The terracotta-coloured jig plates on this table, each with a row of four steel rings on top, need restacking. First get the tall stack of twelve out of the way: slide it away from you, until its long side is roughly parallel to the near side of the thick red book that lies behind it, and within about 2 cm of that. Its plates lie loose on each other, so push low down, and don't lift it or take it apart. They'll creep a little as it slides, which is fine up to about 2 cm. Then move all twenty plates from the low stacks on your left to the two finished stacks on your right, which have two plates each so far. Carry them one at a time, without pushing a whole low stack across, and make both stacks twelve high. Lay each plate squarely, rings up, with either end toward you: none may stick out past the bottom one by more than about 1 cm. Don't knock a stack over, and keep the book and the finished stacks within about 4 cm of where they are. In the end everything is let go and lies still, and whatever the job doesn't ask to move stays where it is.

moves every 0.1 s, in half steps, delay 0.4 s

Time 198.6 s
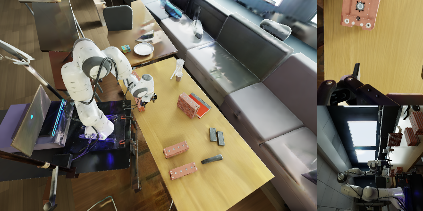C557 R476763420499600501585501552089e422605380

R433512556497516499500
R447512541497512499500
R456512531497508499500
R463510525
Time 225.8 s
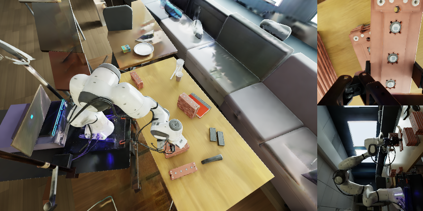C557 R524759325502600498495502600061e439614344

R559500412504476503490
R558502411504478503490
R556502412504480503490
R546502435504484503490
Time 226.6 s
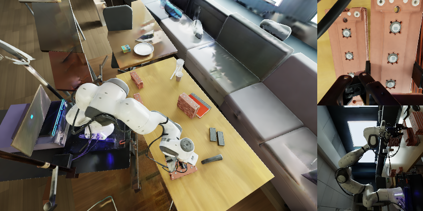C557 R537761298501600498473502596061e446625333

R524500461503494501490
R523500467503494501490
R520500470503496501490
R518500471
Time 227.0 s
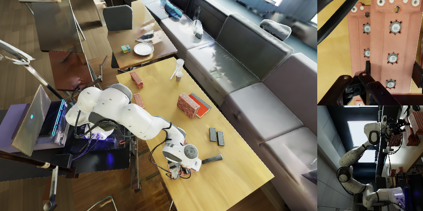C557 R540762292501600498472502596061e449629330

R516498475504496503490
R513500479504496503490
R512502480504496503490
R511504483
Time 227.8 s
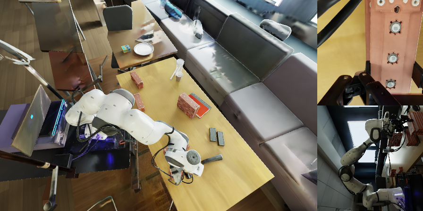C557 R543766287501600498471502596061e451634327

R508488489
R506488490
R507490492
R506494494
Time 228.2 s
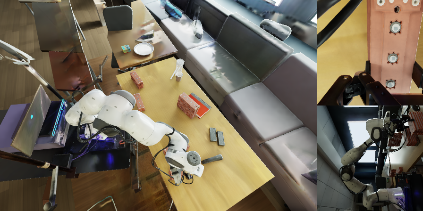C557 R543767287501600498471502596061e451635326

hold
hold
R499504503
hold
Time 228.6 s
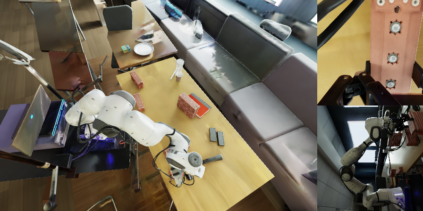C557 R544765285500600499470501595061e451635326

hold
hold
hold
hold
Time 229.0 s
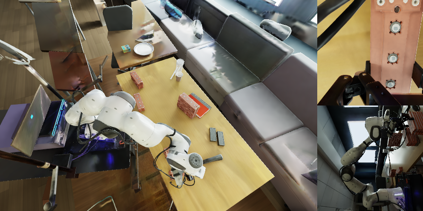C557 R544765285500600500470500595061e451636325

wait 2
R499508498
R497518499
R497518499
R499516498
R501512497499500498514
R503508496499500498512
R504506495498500497512
R504506495498500497505
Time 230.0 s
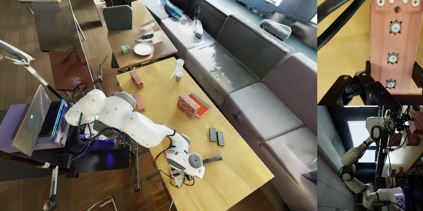C557 R543767286499600501470499595061e452636325

R503506496
R499508498
R497508499
R496506500
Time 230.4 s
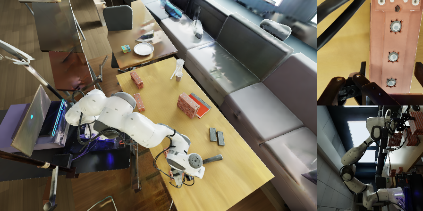C557 R544767286500600500470500595073e452637325

R496504500
hold
hold
R497484504498498501516
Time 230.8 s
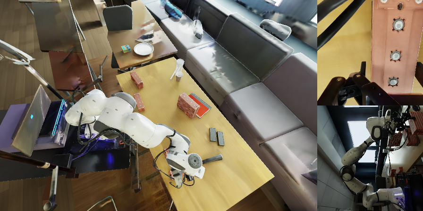C557 R544768285501600500470500595073e452637325

R497470506498498501516
R488450527498500501514
R479432548499500503505
R467432573501504502500
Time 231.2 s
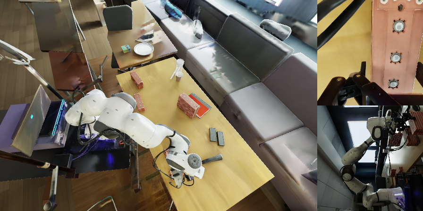C557 R544768285501600500470500595074e452637325

R458436590502510503500
R451448601502516503500
R445458604501522502500
R445466604500524500500
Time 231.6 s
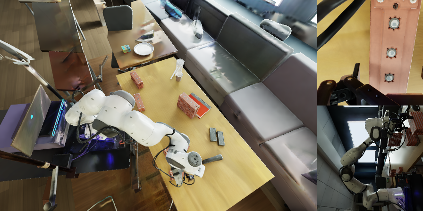C557 R544763288502600499468501595089e450633327

R444472602500526500500
R444474600500528500500
R443476596500528500500
R445478595502530499500
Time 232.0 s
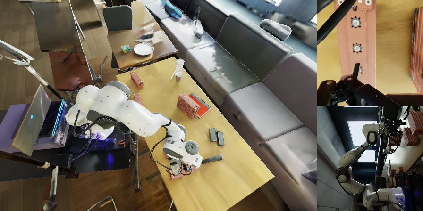C557 R539758302501600499474501597089e446624333

R444480593502532499500
R445482590502532499500
R443482591500534500500
R443484591500536500500
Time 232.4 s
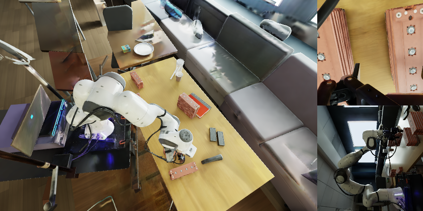C557 R532757316500600499484501599089e442618340

R445484590500536500500
R445486590500536500500
R447488589500536500500
R446488587502538499500
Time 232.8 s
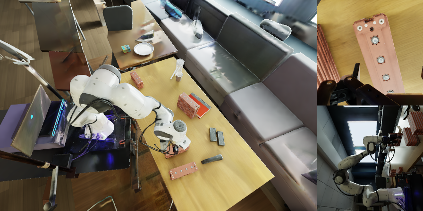C557 R525757329500600499497501600089e439614345

R446490587501538497500
R446490587501538497500
R446490585500538500500
R446490585500540500500
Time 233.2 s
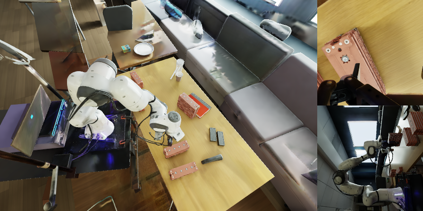C557 R518757342500600499512501599089e435610351

R446492585500540500500
R447492582499540498500
R445494583499540498500
R446496580499540498500
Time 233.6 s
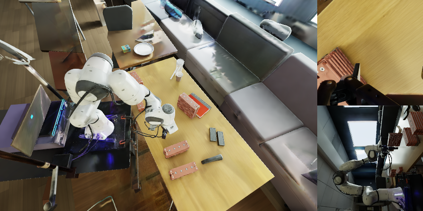C557 R511759355500600499528501596089e432608356

R447496578499538498500
R447496578500538500500
R447496578500538500500
R449498577499536498500
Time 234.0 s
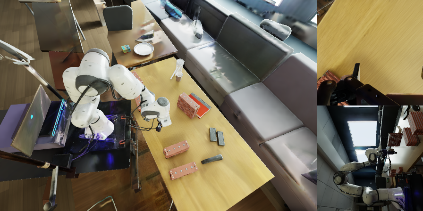C557 R504760369500600500544500590089e430606361

R447498578499536498500
R445500579497536499500
R446500576497536499500
R448500575497534499500
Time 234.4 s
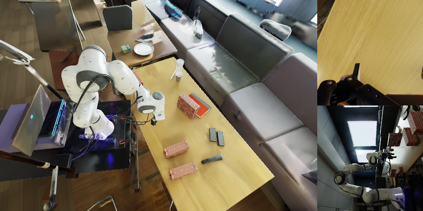C557 R496762381500600500559500581089e428606365

R448502575499534498500
R450502574499534498500
R449504572497532499500
R450506574497532499500
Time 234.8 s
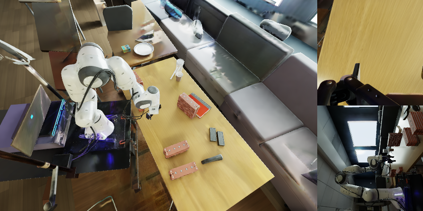C557 R488764394499600500571501571089e427605370

R450508574497530499500
R450512574499528498500
R450516574499528498500
R450520571498528501500
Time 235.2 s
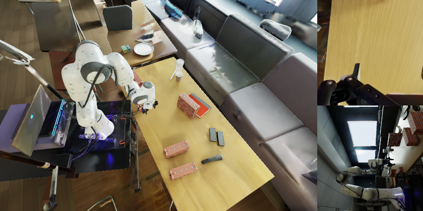C557 R480765404499600500579500561089e425605374

R450522574498526501500
R450522576498524501500
R453522576498524501500
R454522578497522499500
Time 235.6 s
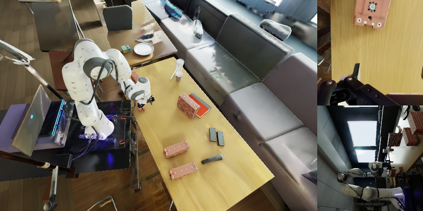C557 R471767417500600500587500550089e423606380

R460522572497518499500
R473520558497514499500
R479518548498512501500
R485516543500510500500
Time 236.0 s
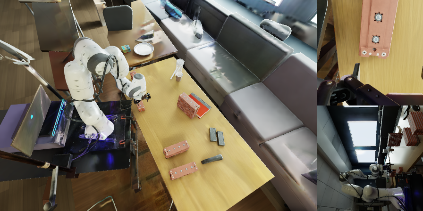C557 R462770427499600500591500542089e422607386

R487516539500508500500
R486514537500508500500
R489512534498508501500
R491512530498508501500
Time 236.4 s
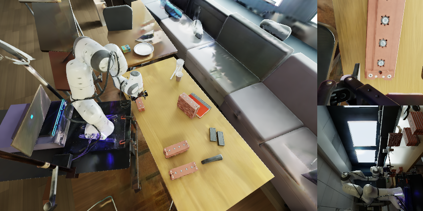C557 R456772435500600500592500539089e422609391

R494510526498506501500
R493512524498506501500
R493512524498508501500
R493510524499508498500
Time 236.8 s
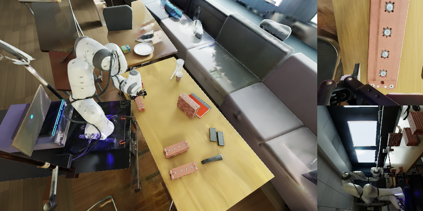C557 R453773438500600500592500538089e422610394

R497508520499508498500
R500506516500506500500
R503504514498506501500
R506504510498506501500
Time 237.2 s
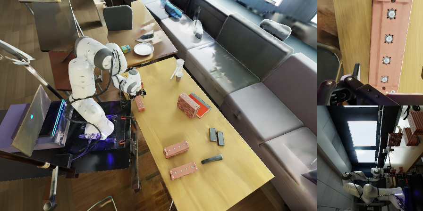C557 R452775440499600500592501538089e421611396

R506502510498506501500
R505502509498506501500
R504502507498506501500
R500502504
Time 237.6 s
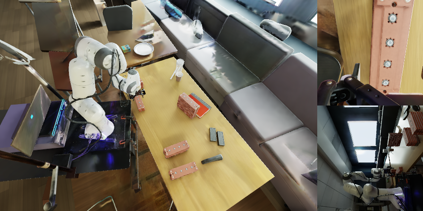C557 R451775441500600500592500538089e421612397

hold
hold
hold
hold
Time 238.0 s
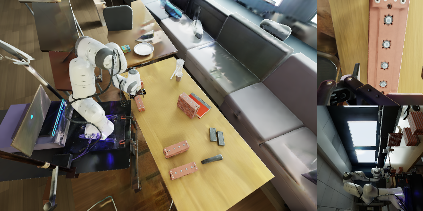C557 R452775442500600500593500536089e421612397

hold
hold
hold
R500516500
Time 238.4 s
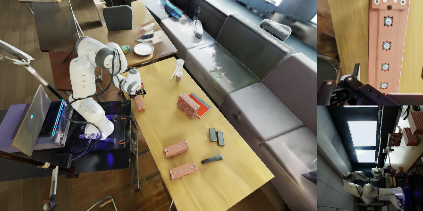C557 R452776442499600499593501536089e422612398

R497536502
R497556504
R498572508
R500566509
R503554510
R505534509
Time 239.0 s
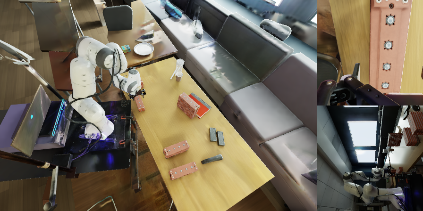C557 R451777442499600498593501536089e422613399

R506518510
R506508510505502497500
R505504509505502497500
R502504508
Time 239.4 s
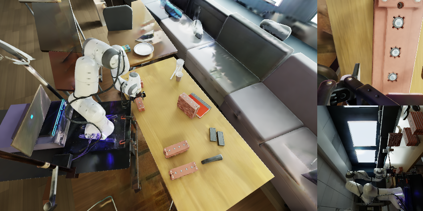C557 R451786442498600497593503536089e425619405

R501504506
R500504504503500498460
R500504500502500499460
R499502498502500499460
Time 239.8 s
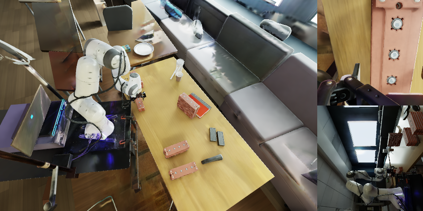C557 R451786442499600498594502535089e426620406

R499500498500500500460
R499498498500500500460
R499498498500500500460
R499498498500500500460
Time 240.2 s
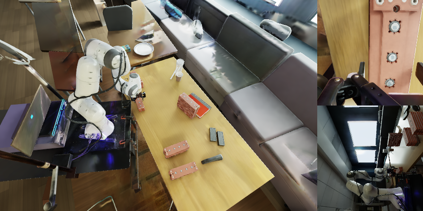C557 R451787443500600499594501535067e426621407

R499498498500500500460
hold
hold
hold
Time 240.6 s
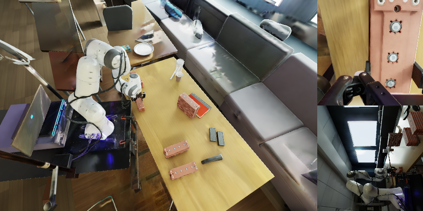C557 R451787443500600499594500535061e426621407

hold
R499482498
R499466498
R515448482
R530428467
R546424447498496501490
R558424431498490501490
R563432419498482501490
R561440416497476504490
R559446417497472504490
